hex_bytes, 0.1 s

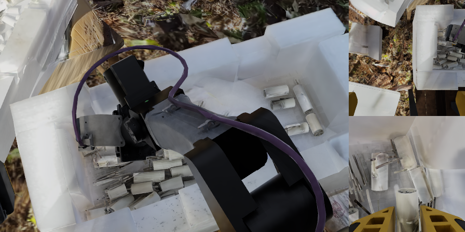R -93 824 336, -36 91 20, -12 -26 96, 20. L -246 509 139, -14 88 45, 94 -2 34, 93. Camera 887, 0 91 42, 100 0 0

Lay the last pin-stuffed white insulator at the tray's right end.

7888097798387EA80BD7A800800800800800800000
